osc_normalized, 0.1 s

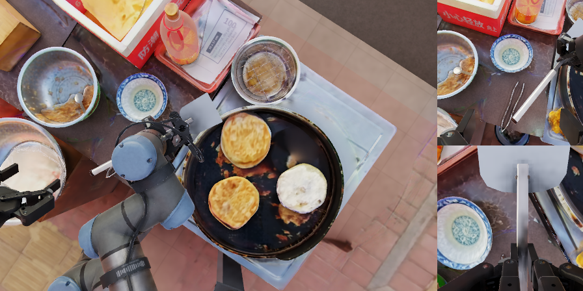R 528 147 195, 15 11 -98, -67 -72 -18, 12. L 375 309 427, 47 -2 -88, 0 -100 2, 88. Camera 557 -31 953, -1 2 -100, 33 -94 -2

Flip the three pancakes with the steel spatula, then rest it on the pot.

[0.015, -0.054, 0.056, 0.092, 0.017, -0.181, 1.00, 0.000, 0.000, 0.000, 0.000, 0.000, 0.000, -1.00]
